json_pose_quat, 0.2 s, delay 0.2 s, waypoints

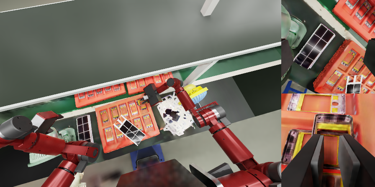R 471 -81 75, -8 66 -74, 99 13 0, 15. L 419 430 299, 27 1 -96, 64 -75 17, 78. Camera 275 -8 904, 30 -8 -95, -25 -97 0
{"right": {"position": [0.471, -0.081, 0.075], "rotation": [0.268, -0.617, -0.701, -0.237], "gripper": 0.015}, "left": {"position": [0.419, 0.430, 0.299], "rotation": [0.041, 0.927, 0.349, 0.131], "gripper": 0.078}}

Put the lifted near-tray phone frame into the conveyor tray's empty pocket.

{"right": {"position": [0.472, -0.081, 0.074], "rotation": [0.272, -0.616, -0.700, -0.238], "gripper": 0.028}}
